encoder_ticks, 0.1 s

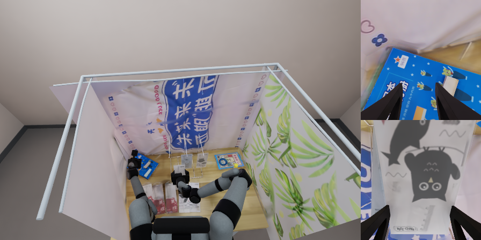R joints -70 27 -114 -113 -103 35 -74, 404 9 232, 89 5 -45, -6 100 -1, 71. L joints 0 -1 28 -96 -30 35 -49, 576 341 106, 76 -15 -64, -19 -98 0, 38. Camera -117 -12 1316, 68 0 -74, -2 -100 -3
1251,2359,750,761,880,2447,1211,71,2049,2031,2366,956,1703,2450,1493,38

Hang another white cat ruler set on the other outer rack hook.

1264,2258,743,806,761,2480,1076,67,2049,2031,2366,956,1703,2450,1493,39
